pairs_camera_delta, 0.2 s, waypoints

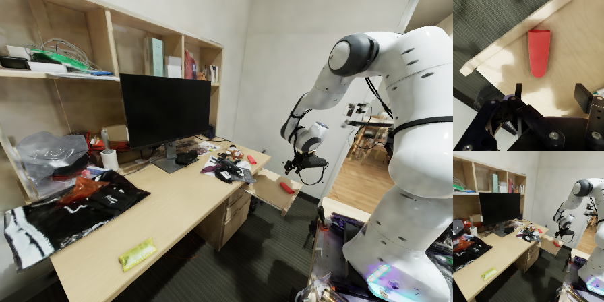R 399 136 995, -18 77 61, -95 3 -32, 72. Camera 549, 11 -90 -42

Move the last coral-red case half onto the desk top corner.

position x=+6 y=+44 z=+8 rotation rx=+0.7 ry=-1.4 rz=-1.1 grip=-1
